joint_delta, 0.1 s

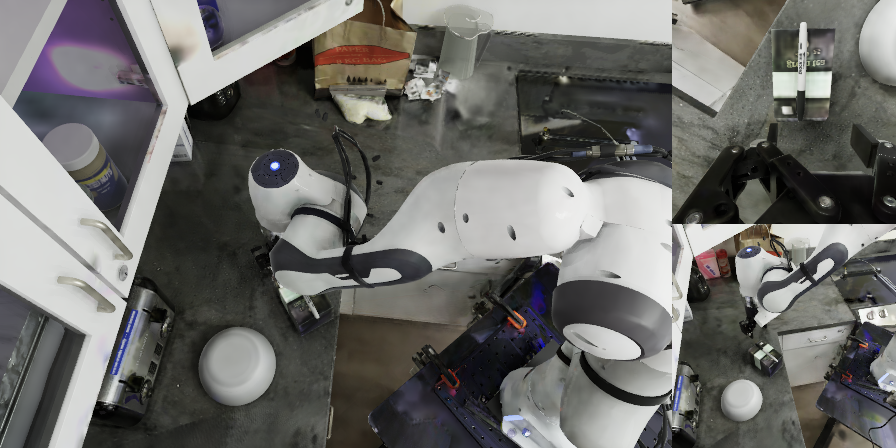R joints 24 9 0 -123 -2 133 35, 515 230 207, 1 -1 -100, 19 98 0, 70. Camera 151 417 1152, 35 -29 -89, -64 -77 0

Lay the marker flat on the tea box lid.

R499498501504506487493501
